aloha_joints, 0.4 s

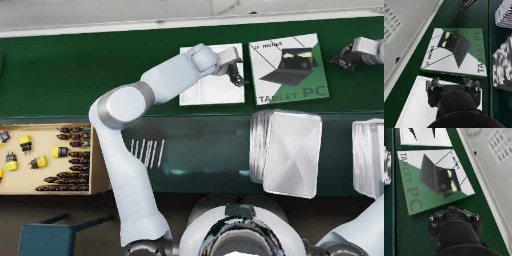R joints -149 -42 94 53 43 2 -51, 657 -354 67, 31 36 -88, 94 -23 24, 0. L joints 136 75 -72 -70 -88 14 25, 619 -30 70, 22 -48 -85, -96 -24 -11, 81. Camera 135 5 1192, 23 15 -96, 3 -99 -14
[2.368, 1.310, -1.251, -1.229, -1.538, 0.243, 0.444, 0.79, -2.607, -0.725, 1.635, 0.933, 0.748, 0.028, -0.890, 0.00]

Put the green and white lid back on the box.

[2.414, 1.318, -1.296, -1.165, -1.428, 0.211, 0.511, 0.80, -2.607, -0.725, 1.635, 0.933, 0.748, 0.028, -0.890, 0.00]
